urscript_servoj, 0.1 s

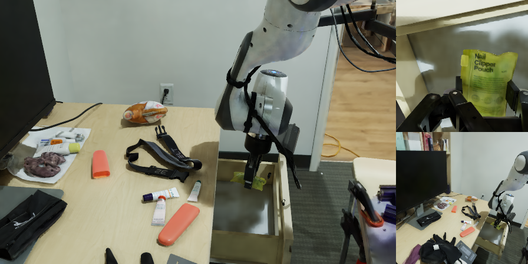R joints -41 64 -4 -103 44 169 -78, 375 -431 -121, 10 0 -100, 12 99 2, 53. Camera 315 563 631, 18 -84 -51, -98 -21 0
servoj([-0.7214, 1.1092, -0.0614, -1.8027, 0.7692, 2.9482, -1.3616])
rq_move(102)

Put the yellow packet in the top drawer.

servoj([-0.7667, 1.2581, -0.0479, -1.6057, 0.7420, 2.9362, -1.3627])
rq_move(218)
